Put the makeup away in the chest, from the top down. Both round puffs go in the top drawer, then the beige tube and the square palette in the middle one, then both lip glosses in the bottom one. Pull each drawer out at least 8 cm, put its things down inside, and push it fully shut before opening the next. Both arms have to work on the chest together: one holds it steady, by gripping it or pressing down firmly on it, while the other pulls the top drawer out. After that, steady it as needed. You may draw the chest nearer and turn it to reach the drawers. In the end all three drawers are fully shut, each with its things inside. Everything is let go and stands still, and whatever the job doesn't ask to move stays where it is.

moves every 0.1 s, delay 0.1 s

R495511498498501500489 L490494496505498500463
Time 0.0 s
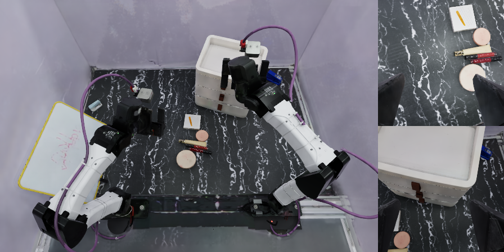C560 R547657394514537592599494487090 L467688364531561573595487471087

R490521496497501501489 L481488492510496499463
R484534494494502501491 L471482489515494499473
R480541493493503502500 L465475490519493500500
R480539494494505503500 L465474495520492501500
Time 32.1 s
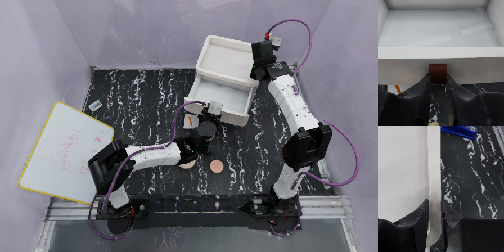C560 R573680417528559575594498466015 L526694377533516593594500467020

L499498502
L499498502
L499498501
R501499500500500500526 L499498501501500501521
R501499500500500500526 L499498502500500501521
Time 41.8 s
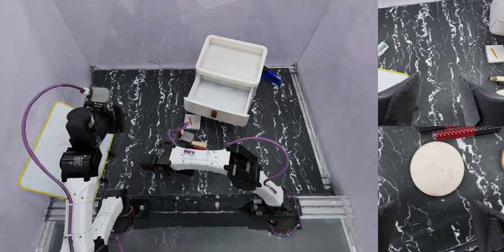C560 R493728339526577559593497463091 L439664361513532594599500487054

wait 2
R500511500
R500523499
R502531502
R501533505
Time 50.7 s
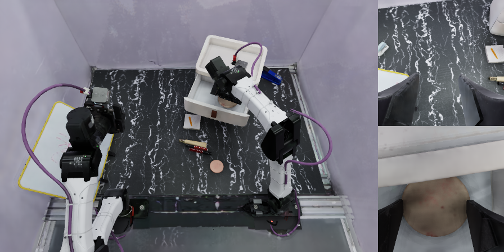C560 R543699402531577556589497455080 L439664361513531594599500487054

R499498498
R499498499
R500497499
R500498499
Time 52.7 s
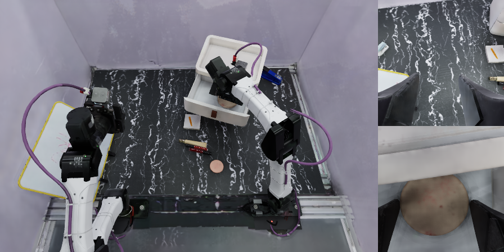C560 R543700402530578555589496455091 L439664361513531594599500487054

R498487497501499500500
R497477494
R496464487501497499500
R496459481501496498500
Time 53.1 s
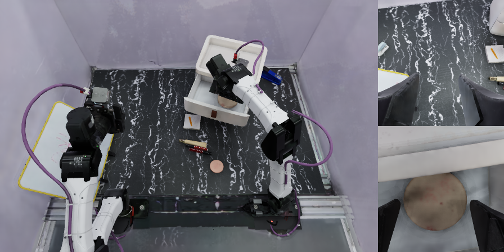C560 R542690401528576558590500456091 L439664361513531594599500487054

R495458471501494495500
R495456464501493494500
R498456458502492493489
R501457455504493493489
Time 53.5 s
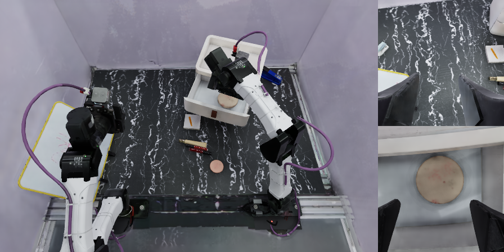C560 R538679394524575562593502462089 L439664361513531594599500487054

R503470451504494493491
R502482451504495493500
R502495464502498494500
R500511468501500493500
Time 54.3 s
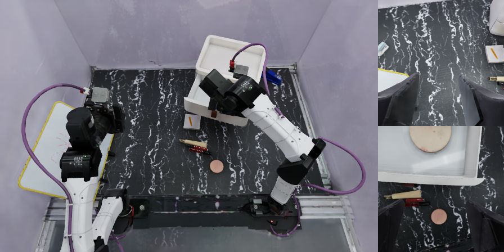C560 R536674368521572566596497473080 L439664361513531594599500487054

R497538479503502498500
R494541480503501499500
R492542484504501501500
R492543486505502501500
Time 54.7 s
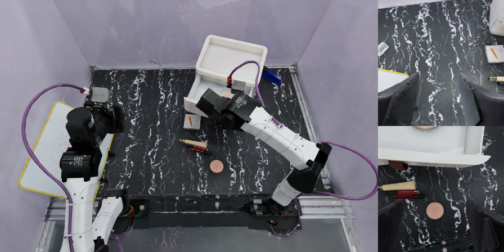C560 R536686359521573565596495474080 L439664361513531594599500487054

R493534492505502501500
R492534492505502501500
R493536491505501501500
R495543487504501500500
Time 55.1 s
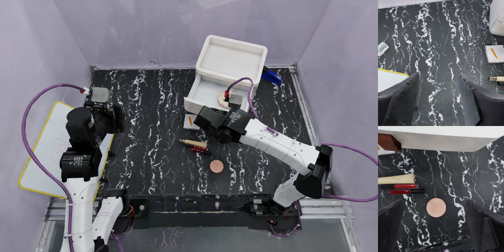C560 R534696354520573566597496475080 L439664361513531594599500487054

R496536490504501499500
R495536491504501500500
R495538490505501500500
R496544486504501499500
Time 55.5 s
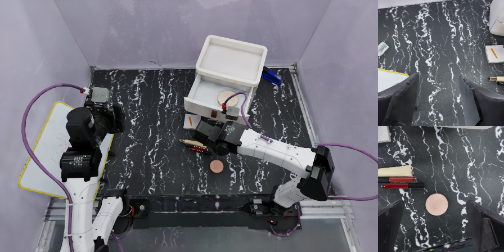C560 R533706349519573566597497476080 L439664361513531594599500487054

R497537489504501499500
R497532493504502499500
R498529495505502499500
R500529494504502497500
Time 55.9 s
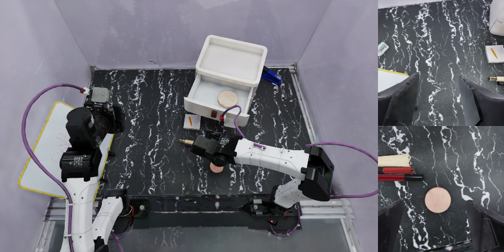C560 R531714345517573567597500476080 L439664361513531594599500487054

R501529494503501496500
R502526496503501495500
R504526498503501495500
R505525498502501494500
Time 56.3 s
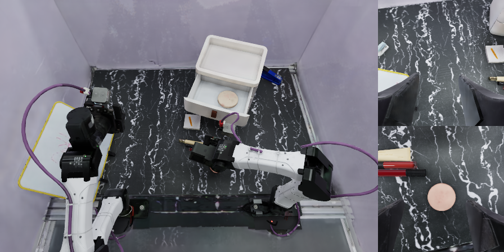C560 R529717343515572567597502476080 L439664361513531594599500487054

R506524498502501494500
R506523498502501493500
R506524497502501493500
R507522498502501493500
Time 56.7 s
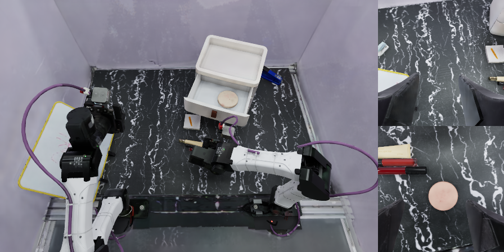C560 R529720342515572567597502476080 L439664361513531594599500487054

R508519499502501493500
R509516500502501493500
R509515500502500492500
R509515500502500492500
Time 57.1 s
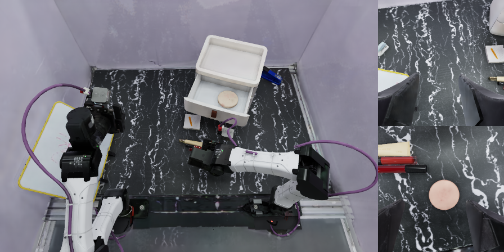C560 R528721342515572567597503475080 L439664361513531594599500487054

R509515500502500492500
R509513501502500493500
R506508501501500496500
R503502502
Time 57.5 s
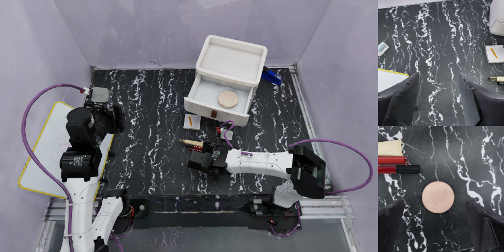C560 R531725342520570568597496475080 L439664361513531594599500487054

R500499501
hold
hold
hold
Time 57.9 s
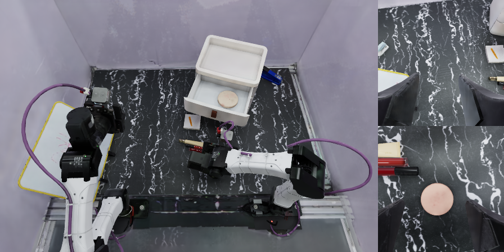C560 R531724342520570569597497475080 L439664361513531594599500487054

R500510499
R501520499
R500527499
R499527500
R495522501
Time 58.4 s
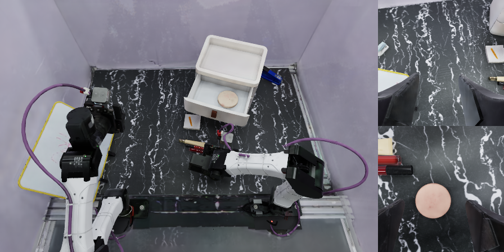C560 R532731342521570568597495475080 L439664361513531594599500487054

R494514501
R494511501
R496511500
R497512500
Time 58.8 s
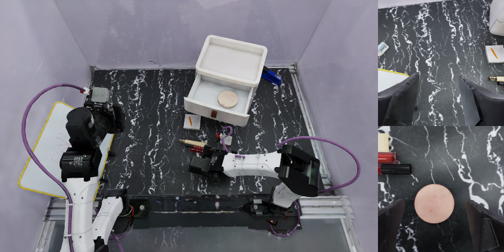C560 R531735342520570569597496475080 L439664361513531594599500487054

R498512499
R498511499
R498511499
R498510499
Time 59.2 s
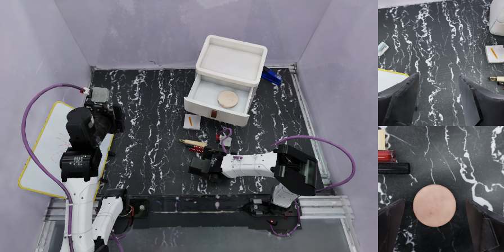C560 R531738342520570569597496475080 L439664361513531594599500487054

R498507499
R497504499
R498502499
R498502499
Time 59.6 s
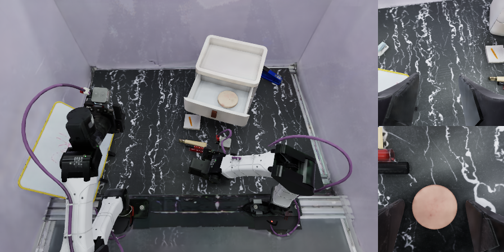C560 R531739342520570569597497475080 L439664361513531594599500487054

R499502499
R499502499
hold
hold
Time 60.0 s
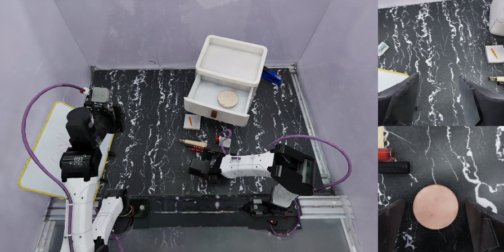C560 R531740342520570569597497475080 L439664361513531594599500487054

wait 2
R500502499
R500503499
R500503500500500500460
R500502500500500500460
R500501500500500500469
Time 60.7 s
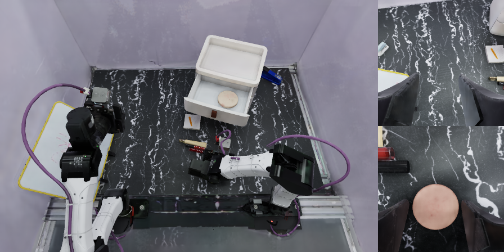C560 R531740342520570569597497475053 L439664361513531594599500487054

R500500500500500500486
R500500500500500500486
R500500500500500500486
R500489500
R500477500
R498456504
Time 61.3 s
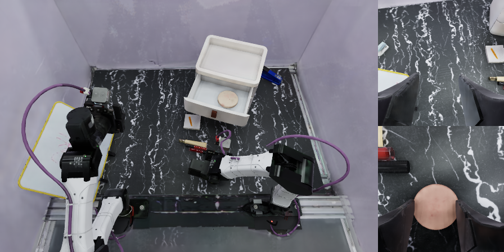C560 R531740342520570569597496475053 L439664361513531594599500487054

R495435509
R491419517501498503490
R494415521501497502490
R501419525500497499490
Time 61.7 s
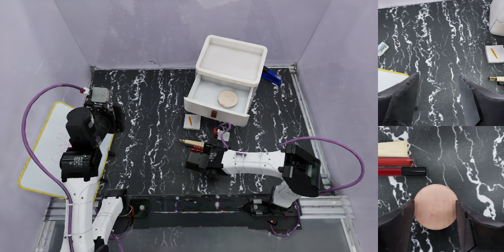C560 R526719346516569570597502476053 L439664361513531594599500487054

R503422525499496497490
R502423526499495497490
R501424526499495497490
R501428527498494496490
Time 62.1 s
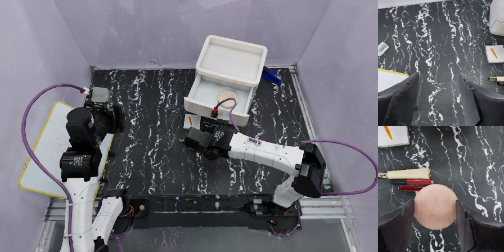C560 R524698355514567573597504477053 L439664361513531594599500487054

R500434528497494495490
R502443530496493495490
R503447531496493496490
R506460533495493497490
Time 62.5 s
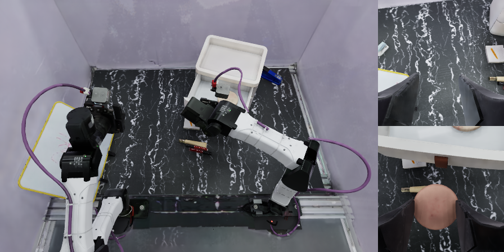C560 R521677367512566574598505480053 L439664361513531594599500487054

R506470535495493498490
R506483526495493498490
R505492528496493499490
R503494532497492500490
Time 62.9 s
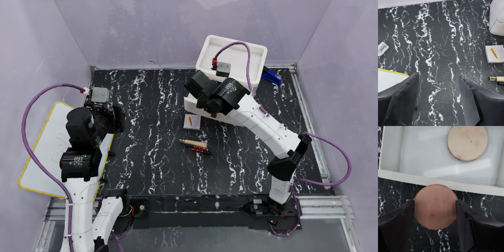C560 R522673377512569572598501482053 L439664361513531594599500487054

R502494541498493503490
R499491535500494504490
R496495535501493506490
R494499535501493506490
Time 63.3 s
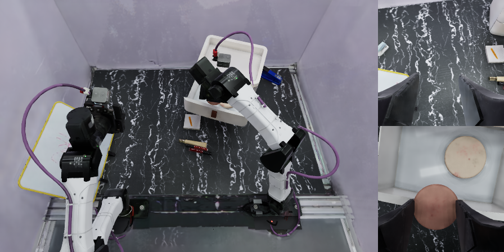C560 R524675387511571570599499484053 L439664361513531594599500487054

R493499539502493507490
R494508542503494507490
R492514541503493507490
R490509530504494507490
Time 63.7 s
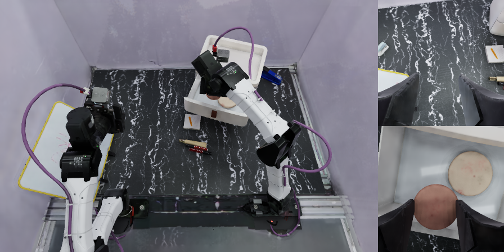C560 R525680396509572569599501486053 L439664361513531594599500487054

R489514528504494507490
R487518527504494507490
R489520525504495506490
R490515525504496506490
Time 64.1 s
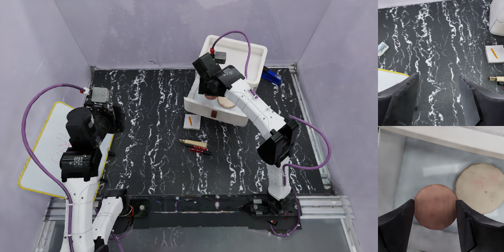C560 R523690401507573568599501489053 L439664361513531594599500487054

R489508524505496507490
R490507522505496506490
R492508519503497505490
R493507517503497505490
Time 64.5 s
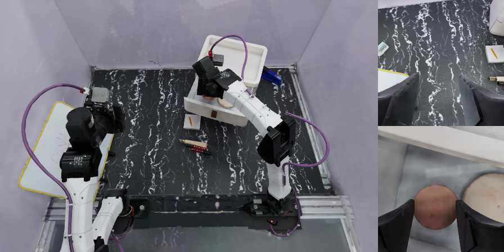C560 R521695405504572569599504490053 L439664361513531594599500487054

R494504516503497505490
R495503514503497504490
R496501514502497504490
R495501514502497504490
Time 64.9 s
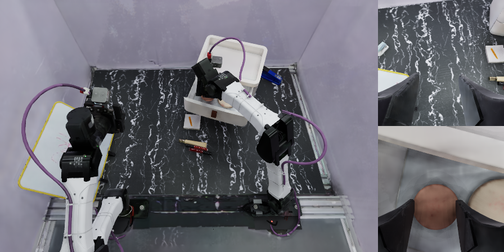C560 R520698407503572570599505491053 L439664361513531594599500487054

R496503513502497504490
R497501512502498504490
R497497510502498503490
R497495510502498503490
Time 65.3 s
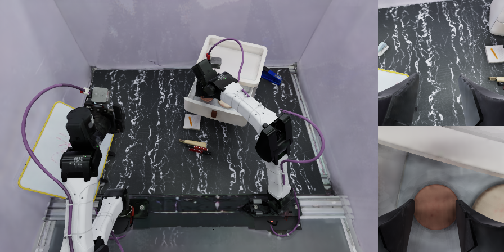C560 R520700408503572569599505491053 L439664361513531594599500487054

R498494509502498503490
R498493509502498504490
R498493509502498504490
R497493508502498504490
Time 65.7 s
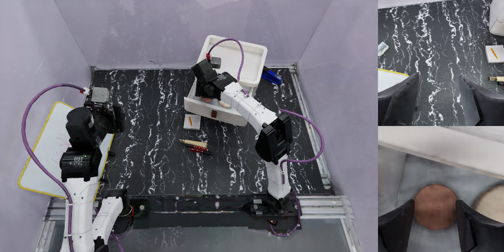C560 R520700409502572569599506491053 L439664361513531594599500487054

R497494507502498503490
R497494504502499502490
R497494502
R498495501
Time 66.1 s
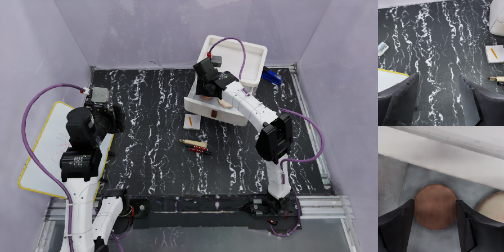C560 R520700410500571570599507492053 L439664361513531594599500487054

R499496501
R499497500
R500498500
hold
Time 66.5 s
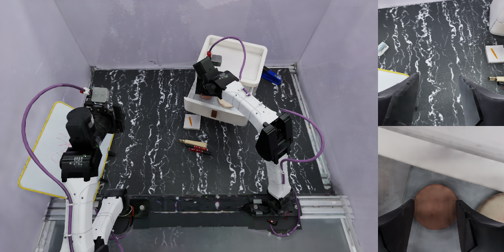C560 R519699411499571571599508492053 L439664361513531594599500487054

hold
hold
R500500499500500499520
R500500499500500499520
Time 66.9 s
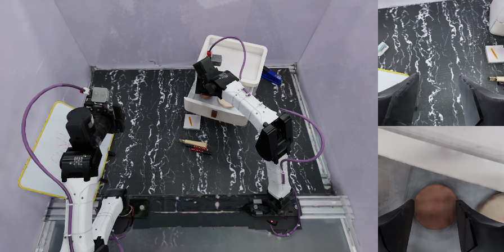C560 R519699411499571571599508492054 L439664361513531594599500487054

R501500499500500499517
hold
hold
hold
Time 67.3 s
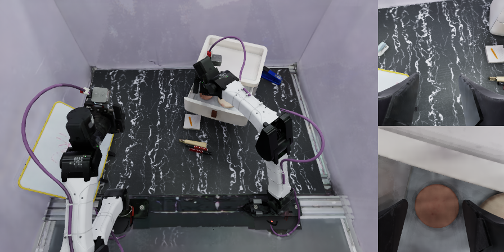C560 R519698411500571571599508493072 L439664361513531594599500487054

hold
R501493495500501499500
R501485492501502499500
R501476487502504498500
R500471482503505498500
R499467476504506498500
R501466472504507498500
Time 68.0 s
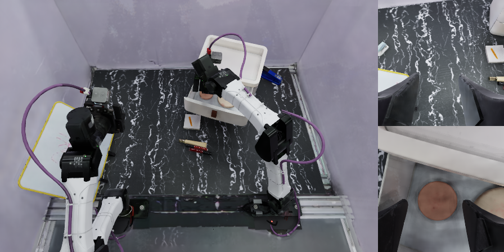C560 R518692408503569573599506491072 L439664361513531594599500487054

R504459467505509497500
R507451464507510497500
R508447457509511496513
R510449451510512495513
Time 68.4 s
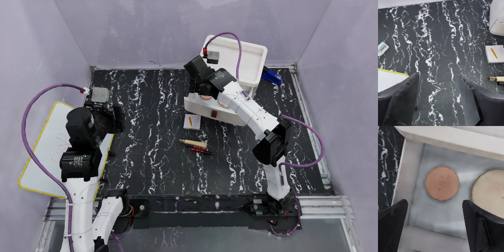C560 R515681399510564576599502485079 L439664361513531594599500487054

R512458446510513493509
R514464445510514493500
R517473457509512494500
R520484463509512495500
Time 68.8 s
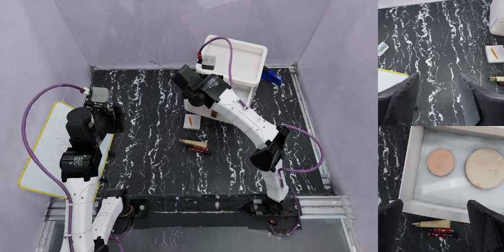C560 R513675386518558580598497480084 L439664361513531594599500487054

R522494467510511495500
R523509469511511495500
R521521471513509496500
R516516481512507499500
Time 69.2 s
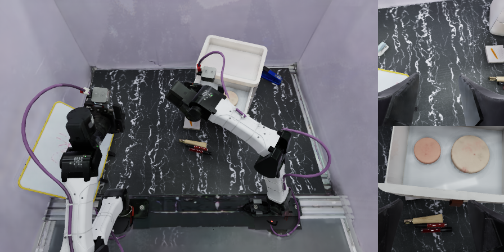C560 R518681376529550581596489473084 L439664361513531594599500487054

R514518492514506502500
R512519500515505504500
R514519500514504503500
R511519503513503503500
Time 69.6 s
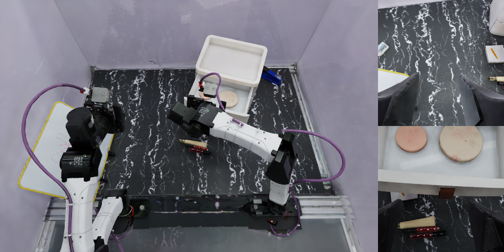C560 R522690374533544584594489469084 L439664361513531594599500487054

R509517507514502504500
R512509517512502504500
R515500527509502503500
R516488539507501503500
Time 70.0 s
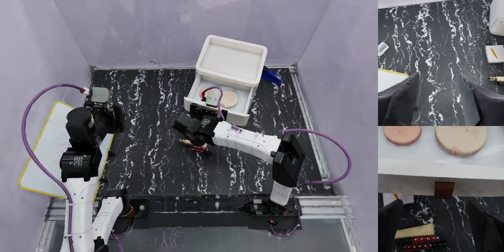C560 R522698377532539587595493469084 L439664361513531594599500487054

R522486546506502502500
R519490536504500501500
R517493534
R515495535
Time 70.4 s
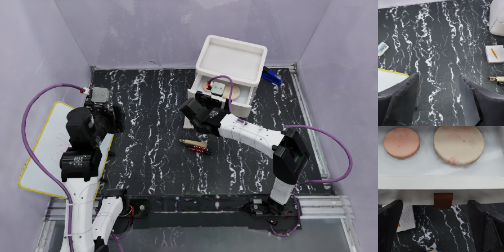C560 R528695392534535587594496465084 L439664361513531594599500487054

R513497530
R514498533
R512501532
R510504532
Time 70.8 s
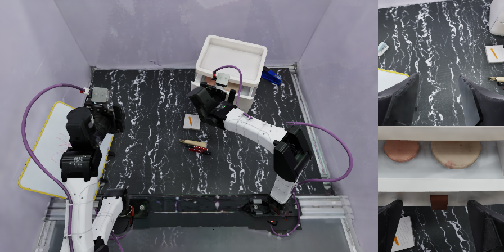C560 R532693400533534588594497465084 L439664361513531594599500487054

R506505525
R504502522
R501499519
R501498519
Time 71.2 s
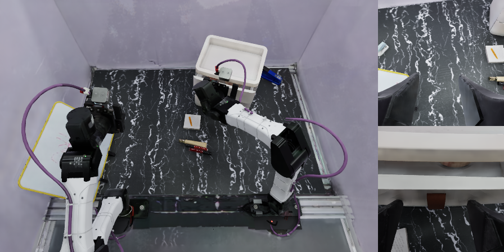C560 R535695406534535587594495466084 L439664361513531594599500487054

R503498519
R503499516
R502499514
R502499513
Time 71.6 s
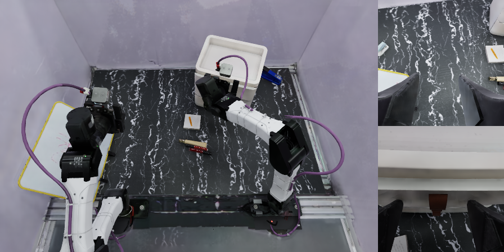C560 R536695410533535587594495466084 L439664361513531594599500487054

R502499514
R502500513
R501500511
R499500507
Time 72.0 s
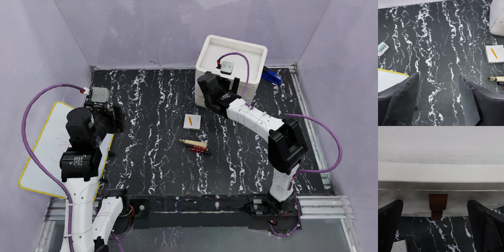C560 R537695413533535588594495467084 L439664361513531594599500487054

R500499506
R500499506
R500499506
R500499506
R500499506
R500499505
R500499504
